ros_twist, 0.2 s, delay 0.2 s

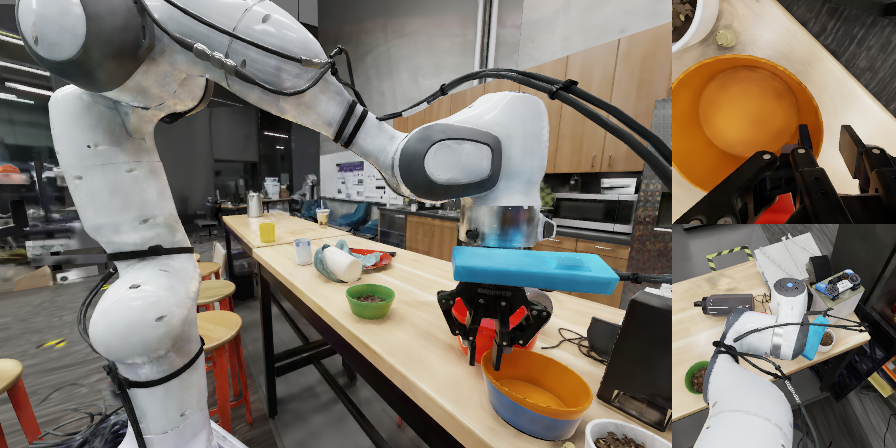R 441 198 70, -3 -1 -100, -98 -21 3, 28. Camera 440 -202 320, -50 85 -15, 87 50 -3

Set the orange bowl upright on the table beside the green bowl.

twist: {linear: {x: 0.002, y: -0.001, z: 0.003}, angular: {x: 0.00, y: -0.01, z: 0.00}}
gripper: {position: 0.027}
